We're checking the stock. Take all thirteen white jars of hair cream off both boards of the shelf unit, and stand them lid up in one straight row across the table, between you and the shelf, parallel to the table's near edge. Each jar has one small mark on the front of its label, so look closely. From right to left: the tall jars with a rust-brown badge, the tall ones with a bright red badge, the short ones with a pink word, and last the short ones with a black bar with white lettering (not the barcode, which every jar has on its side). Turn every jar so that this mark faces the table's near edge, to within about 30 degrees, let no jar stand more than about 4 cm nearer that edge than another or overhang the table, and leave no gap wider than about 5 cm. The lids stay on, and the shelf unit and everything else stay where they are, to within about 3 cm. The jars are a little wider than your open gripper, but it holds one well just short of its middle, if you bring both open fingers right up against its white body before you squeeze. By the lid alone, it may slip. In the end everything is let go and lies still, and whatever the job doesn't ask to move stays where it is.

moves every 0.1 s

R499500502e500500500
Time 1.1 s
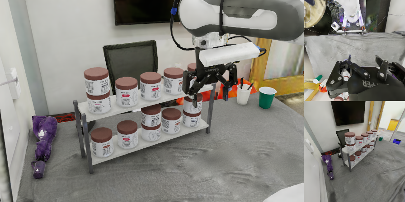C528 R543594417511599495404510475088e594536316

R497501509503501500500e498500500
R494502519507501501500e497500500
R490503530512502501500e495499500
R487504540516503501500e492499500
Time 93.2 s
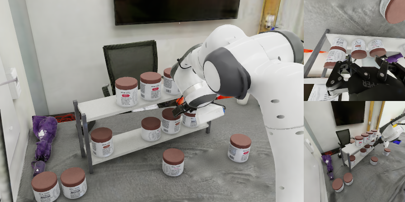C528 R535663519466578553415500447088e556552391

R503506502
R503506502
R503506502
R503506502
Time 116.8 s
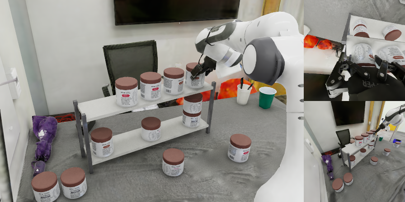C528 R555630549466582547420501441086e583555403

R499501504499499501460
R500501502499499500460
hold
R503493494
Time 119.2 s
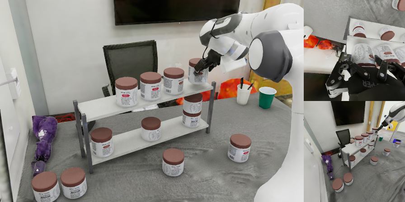C528 R557622544466582545420500440086e584549398

R499501504
R499501504
R499500504
R499499503
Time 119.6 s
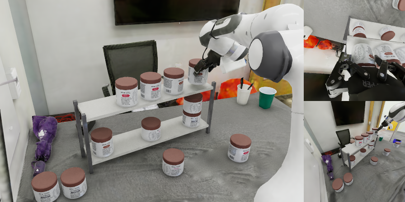C528 R557623544466582546420500440086e584549398

R507498490
R515498477
R522499465
R526500453
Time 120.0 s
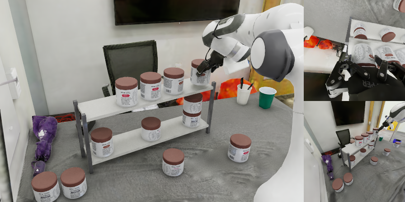C528 R561623542466582546420500440086e585548396

R528499444
R527499441
R529503442499498500490
R531508445499497500490
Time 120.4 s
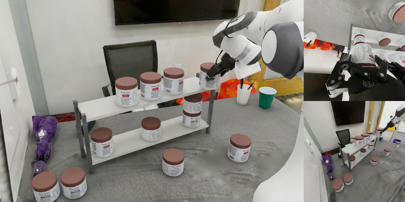C528 R570624532465582546421500439086e588542388

R533512449500496500490
R535518458499494500490
R535522465499493500490
R534524471499492501490
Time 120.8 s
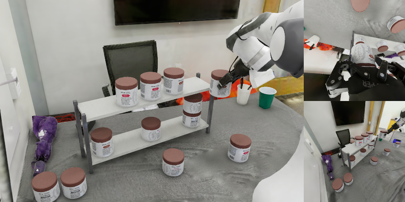C528 R582630524464582545424502436086e591540384

R532526477499491501490
R532528483498491502490
R531530489498491502490
R531531493498490502490
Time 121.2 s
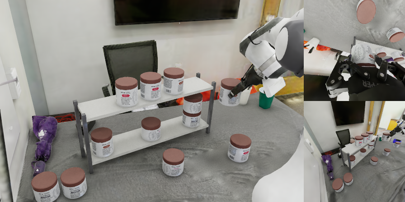C528 R593639520461582542429502430086e594542387

R532530497499490502490
R531528500499490502490
R532528501499490503490
R532528502499490503490
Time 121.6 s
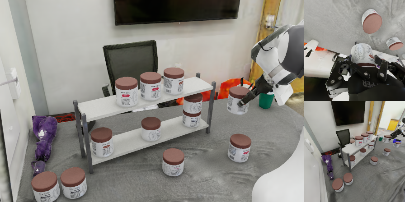C528 R604649520458583538436502424086e600547392

R531528502499490503490
R531529501499490503490
R530530500499490503490
R529531499498490503490
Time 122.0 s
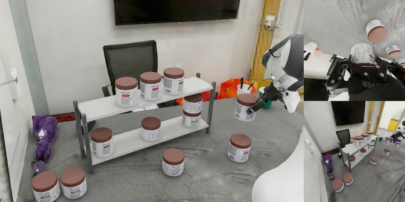C528 R615658521455582535442502418086e606553399

R527533496498491503490
R526535493498491502490
R524536490498491502490
R520538486498492502490
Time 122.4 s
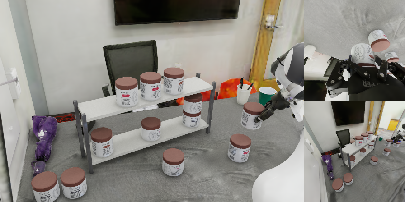C528 R623670520452582532448503415086e611560403

R517539482497493502490
R514539479497494502490
R509539476497495502490
R506539474498496502490
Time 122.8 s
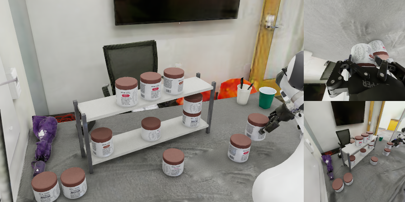C528 R629683516451582529451502413086e616566406

R504538474498498502490
R502538476
R500538476
R497532480
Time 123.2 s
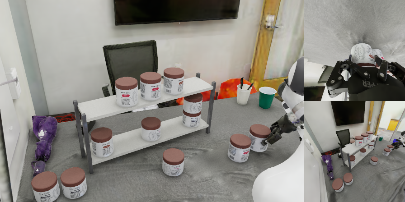C528 R632695511450582528452501412086e618571408

R495526484
R494516488
R493510491
R493505492
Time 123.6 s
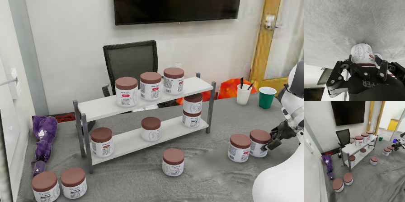C528 R632700509450582528452501412086e619573409

R493505492
R493505492
R493505492
R494505492499499501514
R494505492
R494505492
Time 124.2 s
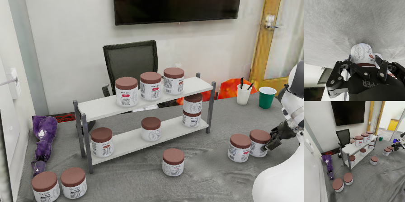C528 R631700509450582528452501412088e619573409

R495504492
R498503493
R500501495
R501499497
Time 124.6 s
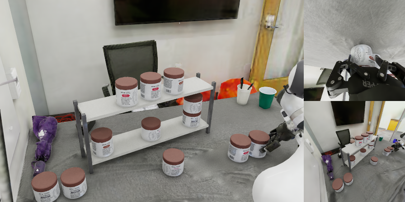C528 R630701508449581527453500412088e619573409

R501499498
R501498498
R501498498
R506494496
R510491494
R515482491
R520474489
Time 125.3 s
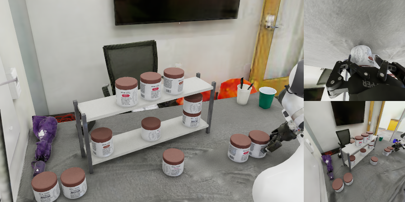C528 R632700507449582528452500412088e620572408

R523457487
R525443485
R525433483
R525429482
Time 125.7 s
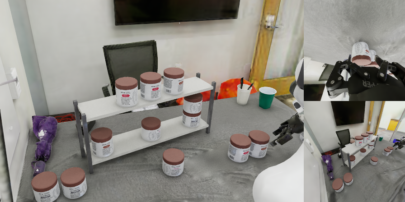C528 R639686504449581528453502412088e620565403

R517448486
R509470489497501500500
R502489493497501500500
R499500495496501500500
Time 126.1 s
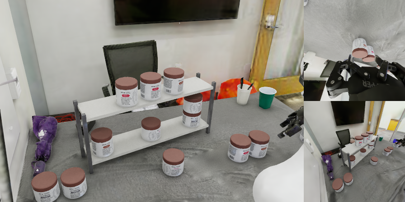C528 R642675502449581529454502411088e619559399

R500501497496501500500
R501499499497501499500
R502498501
R501497502
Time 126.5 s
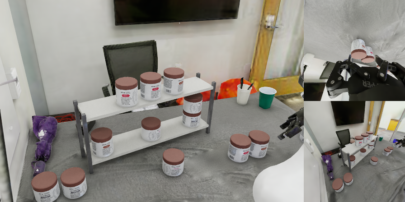C528 R642676500449582527453500412088e619559399

R501497503
R501497503
R501498503
R501499503
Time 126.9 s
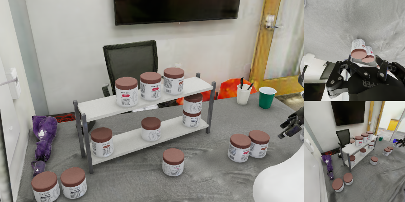C528 R642675501449582527453500412088e619559399

R501500502
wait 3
R498499503e499501501
R489494509499501500500e494498502
R476485518498502499500e486495502
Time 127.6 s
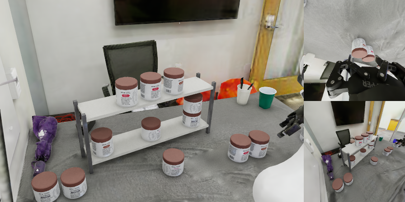C528 R641674502449582527452500412088e618559399

R460474528497503497500e477490502
R444462536497504496500e468484500
R429452542497505494500e461480497
R418444544498507494500e456477493
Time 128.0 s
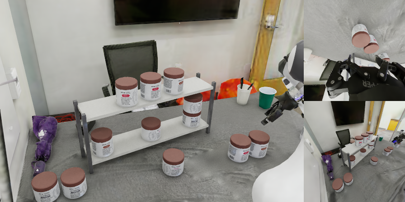C528 R623663513452584525450497413088e609555400

R407438542499508494500e453475489
R399433537501510495500e453475485
R394431531502510496500e455475480
R392429523503511497500e458476476
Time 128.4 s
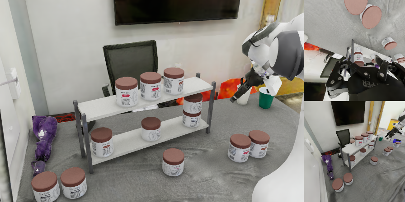C528 R589642526457586527444498418088e595549396

R393430514503511499500e462477473
R396432506504510501500e467479472
R404436499504510502500e472481472
R415443494505509503500e477484473
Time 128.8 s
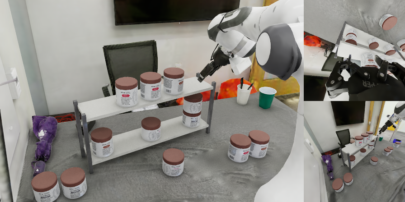C528 R554620528459585533437500423088e584543389

R430452491504508504500e483486475
R448464490503506503500e488489480
R470479492503505502500e493492485
R490492496502504501500e497495490
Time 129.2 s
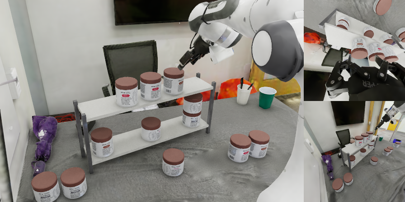C528 R535607525457582537434499425088e580540384

R502501498502503500500
R507505499501503499500
R507505499
R505505498
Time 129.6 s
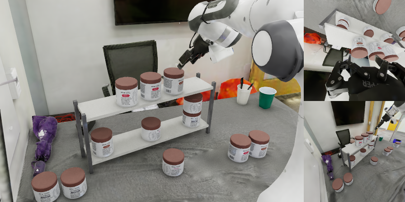C528 R535607526457582538432499426088e580540384

R503504498
R503504497
R502502497
R501500497
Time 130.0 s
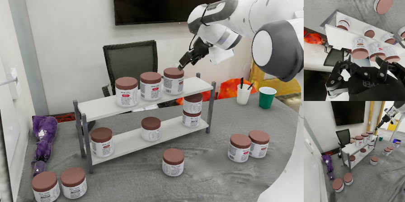C528 R536608525458582539431500427088e579540383

R501499498
hold
hold
hold
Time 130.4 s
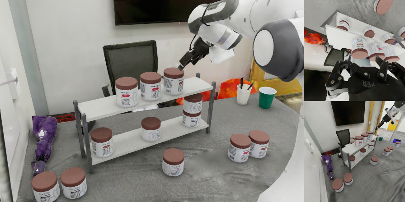C528 R536608525458582539431500427088e579540383

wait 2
R497515504500500500492
R494529506500500500492
R493538508500499500494
R489545512500499501506
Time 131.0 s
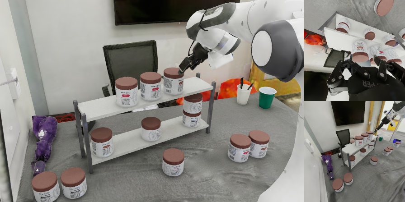C528 R536615525460583539430500428080e579540384

R487548515501498501506
R485544516502498502506
R481535520502498502500
R477526524502498503500
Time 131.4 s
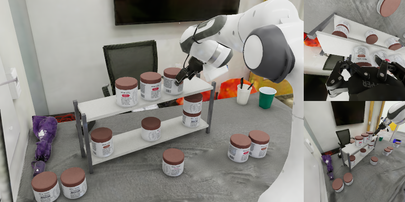C528 R533628527461584539430501429086e577544389

R476515525502497503500
R476506528502498504500
R482501525502498504500
R487500520501499504500
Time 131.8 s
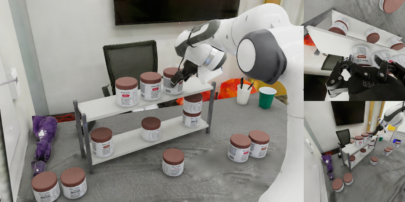C528 R529630531461583539431502428086e575547393

R490500516501499503500
R491500513500499503500
R491500512500499503500
R491501511500499503500
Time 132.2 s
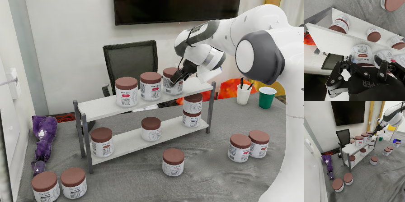C528 R528630532461583540431502428086e575548394

R492501509500499503460
R493500506500499503460
R496500503500499502460
hold
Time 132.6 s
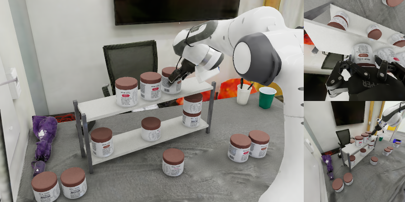C528 R526630534459582540431500428086e574549396

R503492494
R506484488
R509476483
R512469477
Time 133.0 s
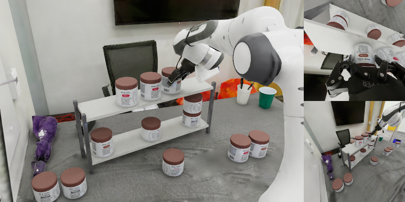C528 R526630534458582539431500428086e574549396

R512470479
R511473481
R510478483
R509482485
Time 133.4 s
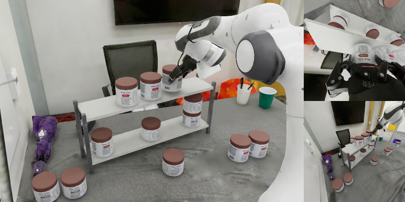C528 R527626532458582539431499427086e575547394

R509484486
R508485487
R506487490
R504490493
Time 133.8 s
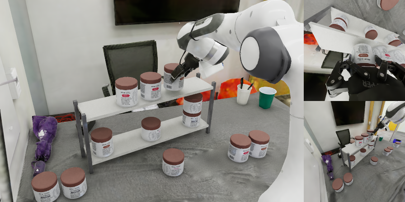C528 R529623529458582539431499427086e576545391

R502495497
hold
R500502503
R500503504
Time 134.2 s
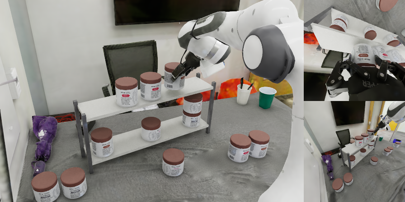C528 R529622528458582539431500427086e577544389

R500502505
R500501505
R500501505
R500501505
R500501505
R499501505
R499500505
R499500505
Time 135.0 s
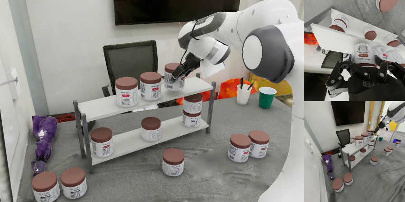C528 R529623528458582539431500427086e576544389

R499499505
R499499504
R509499491
R519500478
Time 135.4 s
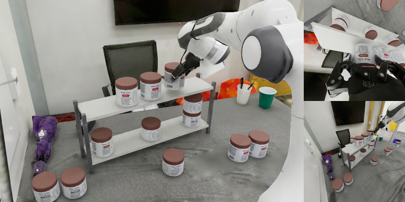C528 R530623529458582540432500427086e577544389

R526500468
R532499456
R534497448
R532496445
